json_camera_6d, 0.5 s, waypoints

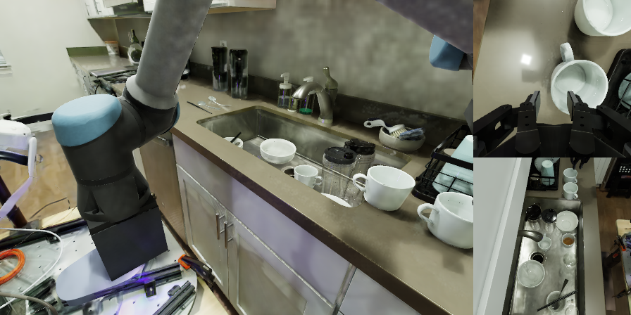R 407 80 370, 5 82 58, 52 -52 68, 35. Camera 362, 0 -87 -50
{"arm": {"position": [0.407, 0.080, 0.370], "rotation": [-0.853, -0.264, 0.451, 0.520, -0.515, 0.681], "gripper": 0.035}}

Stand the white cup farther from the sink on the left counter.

{"arm": {"position": [0.405, 0.111, 0.390], "rotation": [-0.852, -0.267, 0.449, 0.521, -0.514, 0.682], "gripper": 0.036}}
